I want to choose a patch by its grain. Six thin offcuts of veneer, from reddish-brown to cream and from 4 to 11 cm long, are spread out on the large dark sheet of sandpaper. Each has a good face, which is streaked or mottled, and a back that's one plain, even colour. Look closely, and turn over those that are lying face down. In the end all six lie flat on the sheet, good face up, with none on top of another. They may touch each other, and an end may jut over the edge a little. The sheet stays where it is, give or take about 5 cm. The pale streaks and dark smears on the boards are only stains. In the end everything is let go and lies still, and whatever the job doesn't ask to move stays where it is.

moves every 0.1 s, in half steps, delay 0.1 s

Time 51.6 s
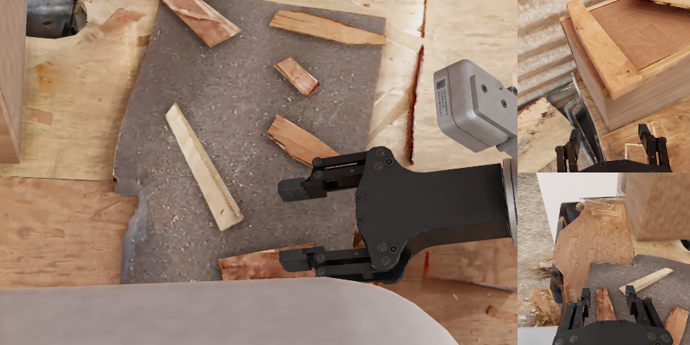C559 R504694358404527503502495600047e603623309 L386666373529559576594499465072e382662254

R537466509507530487510e563482425
R539466511505532490500
R541468511507530489500
R543474509507530487500
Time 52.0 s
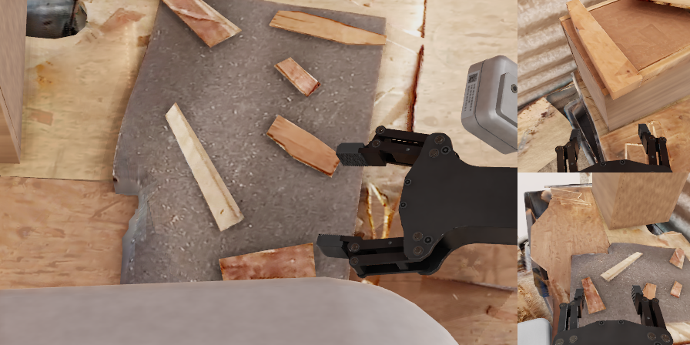C559 R512689360411536526524489596059e615618296 L386666373529559576594499465072e382662254

R545476511507530487500
R545476511507530489500
R547480513507532489500e525508434
R543484509507528489500e520510440
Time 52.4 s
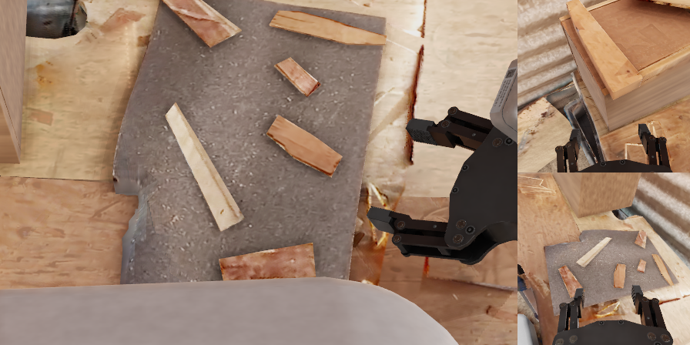C559 R522685363423543548544481588059e621616283 L386666373529559576594499465072e382662254

R524490504504518494500
R518492503502516494500
R523492506504518494500
R520488505506516494500
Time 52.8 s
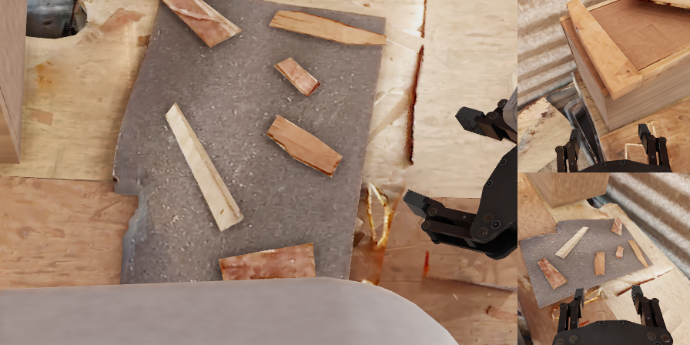C559 R528684365435546560556475579059e624617275 L386666373529559576594499465072e382662254

R514492503504512496500
R510492503502510498500
R512496505502512496500
R512494505504512496500
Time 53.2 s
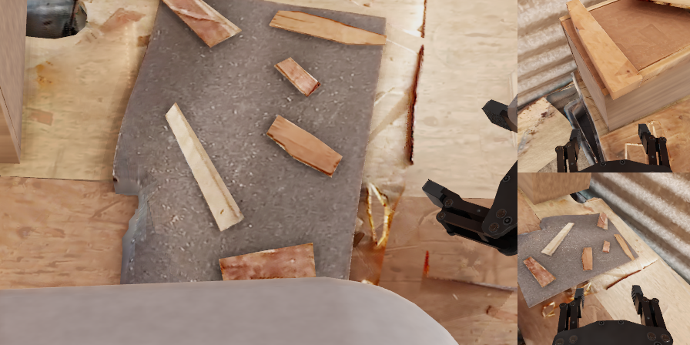C559 R532683366442547567562471573059e624617272 L386666373529559576594499465072e382662254

R512494503504512496500
R514496503502512496500
R506498500502506498500
R502498500480528532500
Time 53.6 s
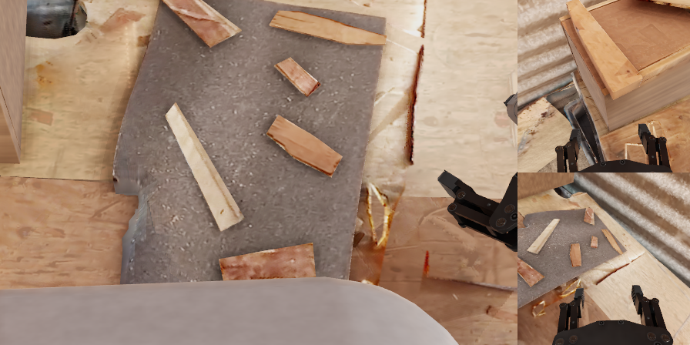C559 R535682367450547573567468567059e625617271 L386666373529559576594499465072e382662254

R500500500457552565500
R496500498473532540500
R496498498496506506500
hold
